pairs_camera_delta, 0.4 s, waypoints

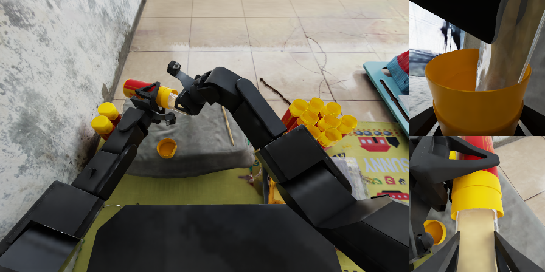R -73 -104 566, -62 11 78, 44 -78 46, 40. L -146 -144 601, 39 -79 47, 12 55 83, 63. Base. Camera 775, 0 -49 -87

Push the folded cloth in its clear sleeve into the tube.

R: position x=-5 y=-6 z=-5 rotation rx=+0.5 ry=-0.3 rz=-0.2 grip=-20 | L: position x=-2 y=+0 z=+0 rotation rx=-0.4 ry=-0.4 rz=-0.2 grip=-23 | base forward=+0 left=+0 turn_left=-0.1
